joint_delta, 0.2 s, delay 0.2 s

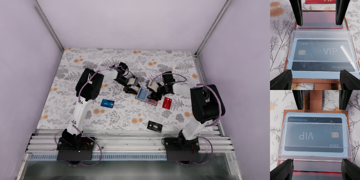R joints 15 101 49 -15 -32 -50, 323 -133 37, 20 59 -79, 94 -33 -1, 58. L joints -28 140 98 -33 60 75, 360 -49 23, -29 -83 -48, -94 34 -1, 59. Camera -110 4 850, 49 -4 -87, 0 -100 4

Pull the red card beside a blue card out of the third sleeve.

R502505483516512510500 L500516493499502509499
